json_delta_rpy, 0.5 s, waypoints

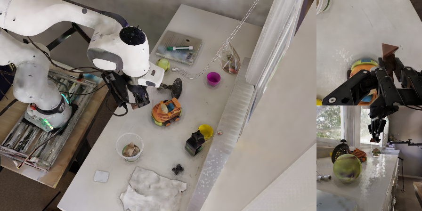R 422 31 119, -1 1 -100, -75 66 1, 20. Camera 679 -485 1009, -18 50 -85, 94 33 0

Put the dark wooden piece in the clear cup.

{"arm": {"position": {"x": 26.7, "y": -147.0, "z": 29.3}, "rotation": {"roll": -0.3, "pitch": -0.4, "yaw": -15.2}, "grip": 0.00}}
